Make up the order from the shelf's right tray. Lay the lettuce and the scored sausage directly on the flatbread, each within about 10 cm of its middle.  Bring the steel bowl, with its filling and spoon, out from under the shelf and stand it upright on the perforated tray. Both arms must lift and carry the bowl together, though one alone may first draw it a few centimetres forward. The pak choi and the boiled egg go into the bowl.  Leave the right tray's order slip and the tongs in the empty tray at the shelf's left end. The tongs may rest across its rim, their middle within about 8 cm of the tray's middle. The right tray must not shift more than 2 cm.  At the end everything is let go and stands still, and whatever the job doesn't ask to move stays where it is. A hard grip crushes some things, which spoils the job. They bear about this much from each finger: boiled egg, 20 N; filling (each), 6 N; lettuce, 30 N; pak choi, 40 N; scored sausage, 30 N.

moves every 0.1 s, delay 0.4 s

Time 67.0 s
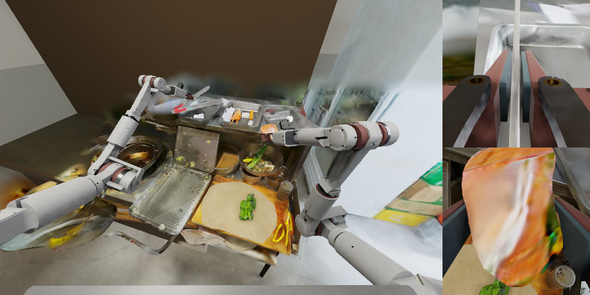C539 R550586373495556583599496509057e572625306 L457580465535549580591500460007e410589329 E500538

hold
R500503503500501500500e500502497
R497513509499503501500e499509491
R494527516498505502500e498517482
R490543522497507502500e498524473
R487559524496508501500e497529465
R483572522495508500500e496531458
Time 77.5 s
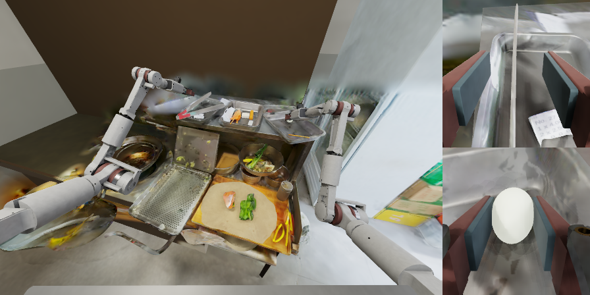C539 R595600438503557582600500496030e590620314 L457572458534548581592501460042e408589329 E500538

R500480500
R500470501
R500462501
R500463501
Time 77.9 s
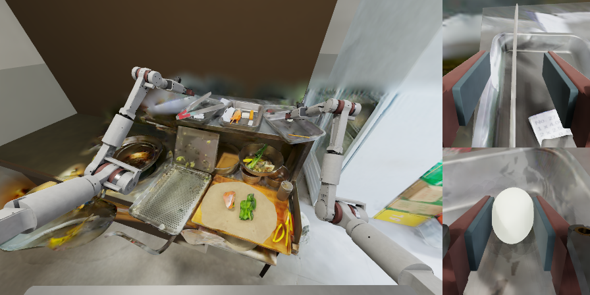C539 R595598438503557582600500497030e590618315 L457572458534548581592501460042e408589329 E500538

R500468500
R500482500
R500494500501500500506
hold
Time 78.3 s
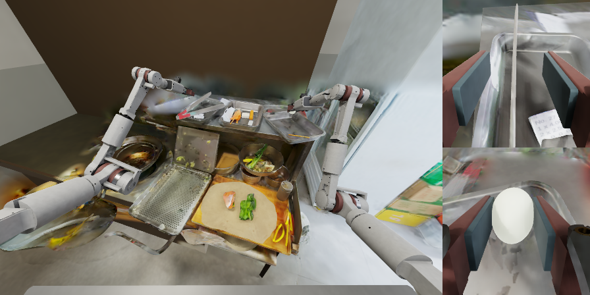C539 R594586438503557582600500496030e589611320 L457572458534548581592501460042e408589329 E500538

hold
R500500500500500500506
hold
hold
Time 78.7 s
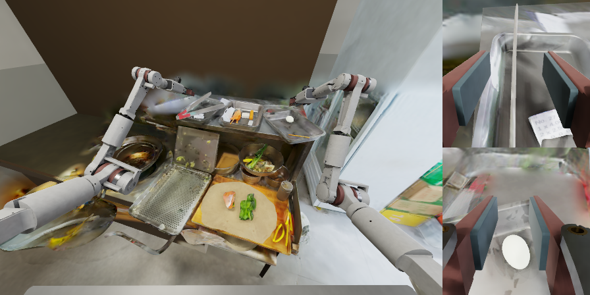C539 R594579438503556583600500496025e589606322 L457572458534548581592501460042e408589329 E500538

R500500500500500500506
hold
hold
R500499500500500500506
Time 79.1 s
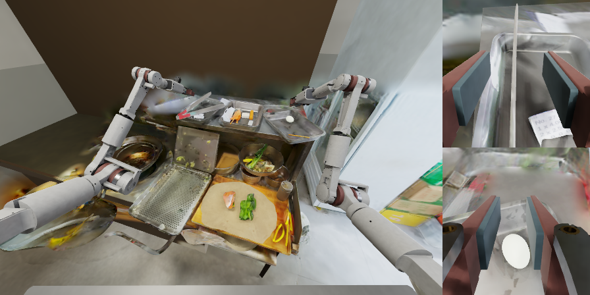C539 R594579438503556583600500496021e589606322 L457572458534548581592501460042e408589329 E500538

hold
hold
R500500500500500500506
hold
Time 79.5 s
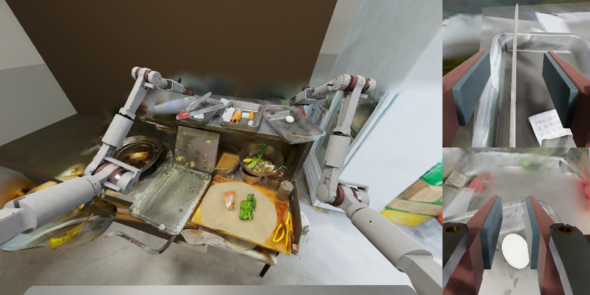C539 R594580438503556583600500496017e589607322 L457572458534548581592501460042e408589329 E500538

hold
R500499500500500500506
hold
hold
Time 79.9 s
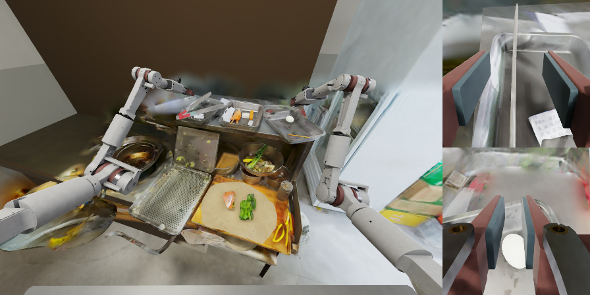C539 R594580438503556583600500496013e589607322 L457572458534548581592501460042e408589329 E500538

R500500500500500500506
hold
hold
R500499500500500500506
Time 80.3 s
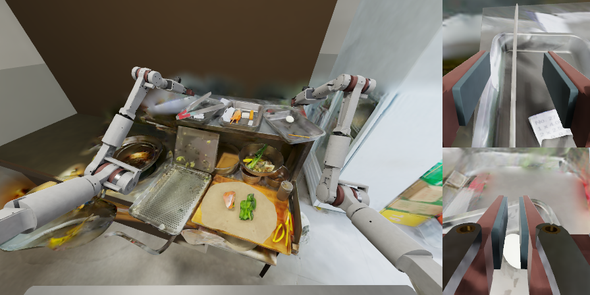C539 R594580438503556583600500496009e589607322 L457572458534548581592501460042e408589329 E500538

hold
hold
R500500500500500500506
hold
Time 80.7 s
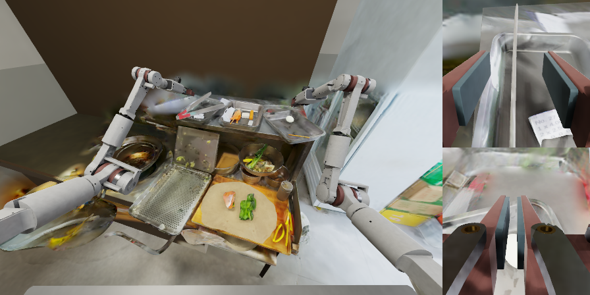C539 R594580438503556583600500496006e589607322 L457572458534548581592501460042e408589329 E500538

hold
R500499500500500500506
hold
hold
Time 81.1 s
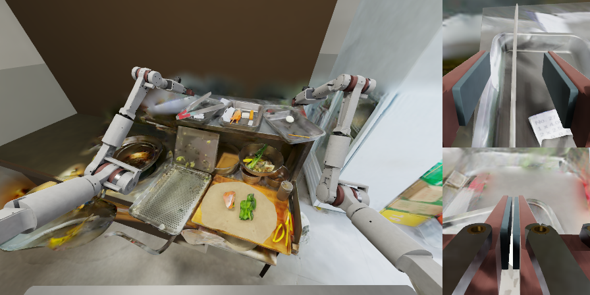C539 R594580438503556583600500496001e590607322 L457572458534548581592501460042e408589329 E500538

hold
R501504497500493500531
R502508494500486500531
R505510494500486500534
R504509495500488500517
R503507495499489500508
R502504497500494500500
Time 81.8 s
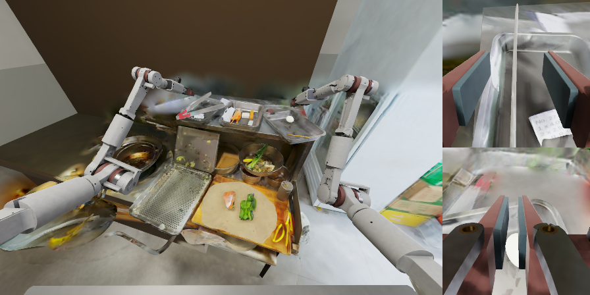C539 R594580437496556583600500505016e591607322 L457572458534548581592501460042e408589329 E500538

R503502498500496500513
R501504497499494500513
R502504497500494500509
R502504497500494500500
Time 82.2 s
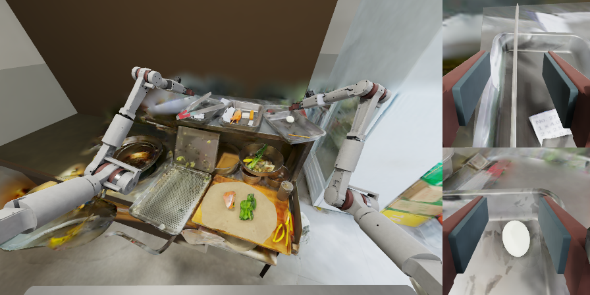C539 R595584435482556581598500521041e597609321 L457572458534548581592501460042e408589329 E500538

R502504497500493500500
R502503498500495501500
hold
hold
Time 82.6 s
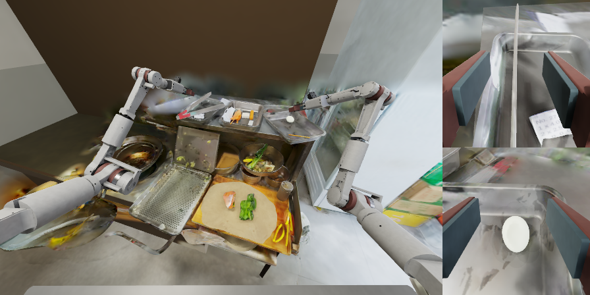C539 R595585434476556579595499530053e600610320 L457572458534548581592501460042e408589329 E500538

hold
hold
R498508506
R497517511
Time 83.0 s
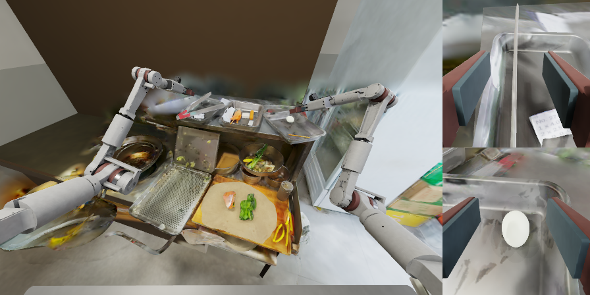C539 R596586433471556578594500535053e602610320 L457572458534548581592501460042e408589329 E500538

R497525510
R497528508
R498524504
R499518501
R500509500500500499495
R500503500500500499495
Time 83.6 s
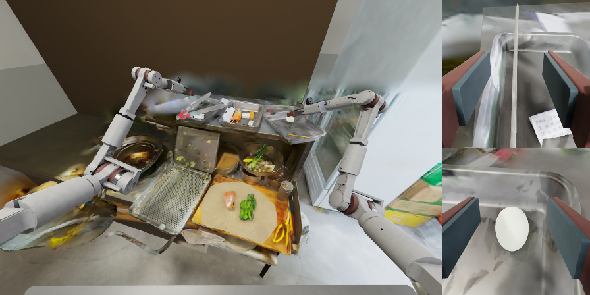C539 R595593437471556578594500535053e601613318 L457572458534548581592501460042e408589329 E500538

R500500500500500500493
R499499500500500500493
R499499500500500500493
R500500500500500500493
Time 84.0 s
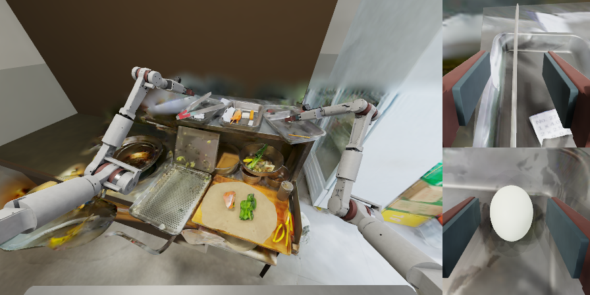C539 R595600438471556578594500535051e600616316 L457572458534548581592501460042e408589329 E500538

R500500500500500500493
R500499500500500500493
R500499500500500500493
R500500500500500500493
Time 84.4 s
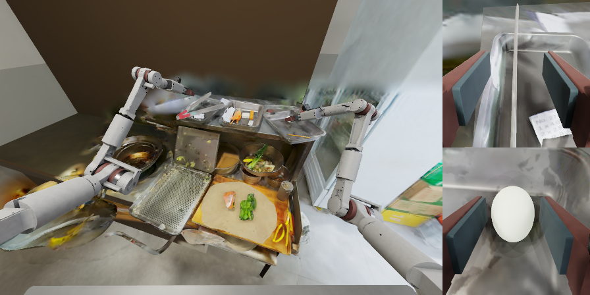C539 R595600438471556578594500535042e600616316 L457572458534548581592501460042e408589329 E500538

R500500500500500500493
R500499500500500500493
R500499500500500500493
R500500500500500500495
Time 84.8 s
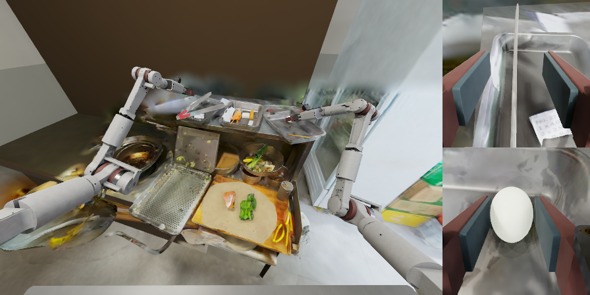C539 R595600438471556578594499535033e600616316 L457572458534548581592501460042e408589329 E500538

R500500500500500500495
R500496500500500500506
R500492500
R500487500
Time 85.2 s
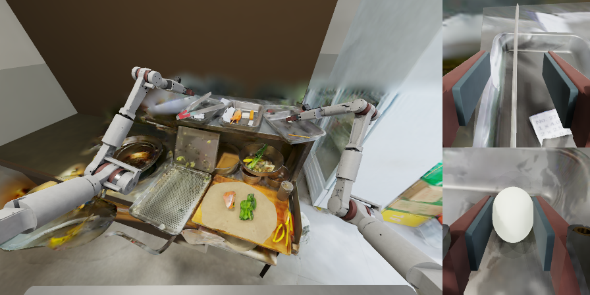C539 R595600438471556578594499535029e600616316 L457572458534548581592501460042e408589329 E500538

R500480500
R500470500
R501462501
R501463501
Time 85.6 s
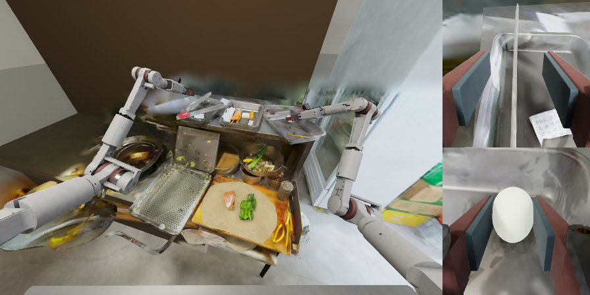C539 R594598438471556577594500535029e600615317 L457572458534548581592501460042e408589329 E500538

R500468501
R500482500
R500494500e506496501
Re506500500
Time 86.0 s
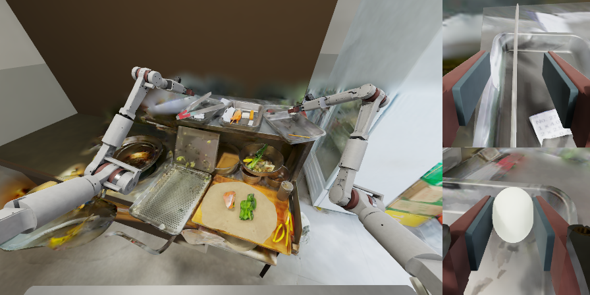C539 R594586438471556577594500535029e601608321 L457572458534548581592501460042e408589329 E500538

hold
hold
hold
R496500497499501499500e498499500
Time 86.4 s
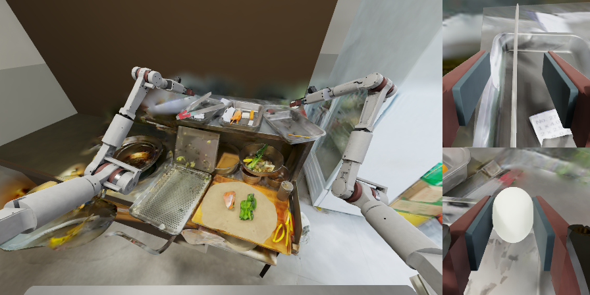C539 R594580438471556578594499535029e602603324 L457572458534548581592501460042e408589329 E500538

R487502489497503497500e491502500
R474502477496507494500e481506499
R463500466496511492500e473509497
R455495455498514492500e467510495
R451489445501517493500e463511493
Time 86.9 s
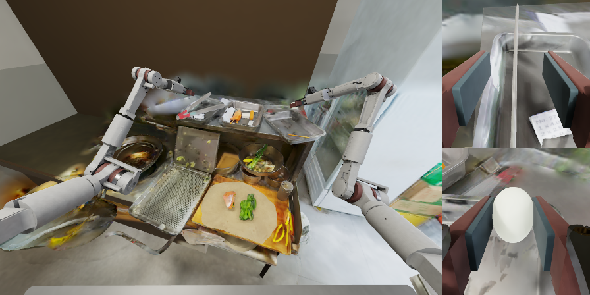C539 R594580437473558577594499533029e601604323 L457572458534548581592501460042e408589329 E500538

R450485438504518497500e462511492
R452482434508517501500e463511490
R457483434510515504500e466510489
R464486439511513506500e471508489
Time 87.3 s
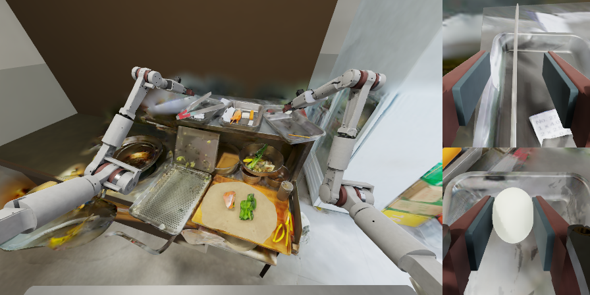C539 R579580420495563577598491515029e590608322 L457572458534548581592501460042e408589329 E500538

R473490452509509507500e479506491
R483494471505504505500e487503495
R493497489502502501500e495501498
R498499498
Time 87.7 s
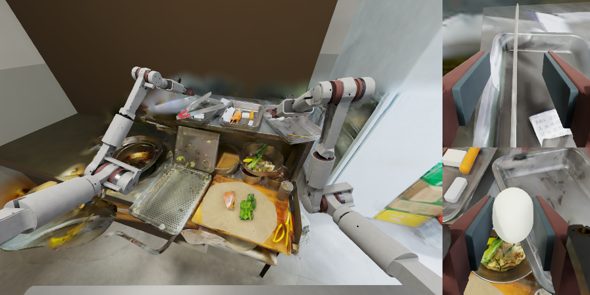C539 R562573393514555583599494488029e576612318 L457572458534548581592501460042e408589329 E500538

hold
hold
hold
R500507503e500507495
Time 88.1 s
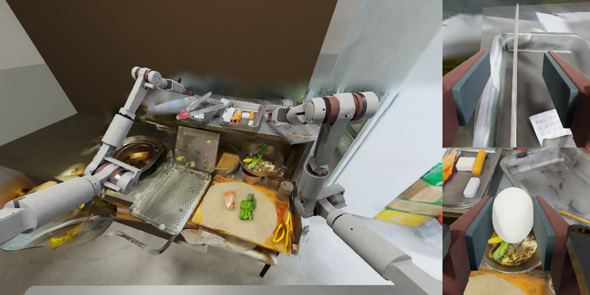C539 R556572382516550585598500481029e571613316 L457572458534548581592501460042e408589329 E500538

R498526510499502501500e498522484
R495552517497505502500e495538469
R493575519496507501500e493549455
R489590514496506500500e493553444
R486595507495504499500e493549438
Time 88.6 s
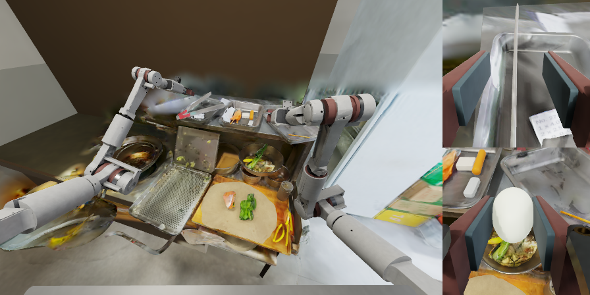C539 R556574383517550585598501480029e571616313 L457572458534548581592501460042e408589329 E500538

R485590499495503499500e492540440
R486574494497502499500e494529449
R490547493e497517467
R496519496e499506487
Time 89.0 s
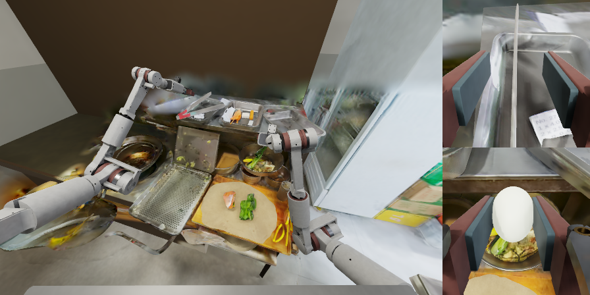C539 R553604391524553582596501471029e568634295 L457572458534548581592501460042e408589329 E500538

R499503499
hold
hold
hold
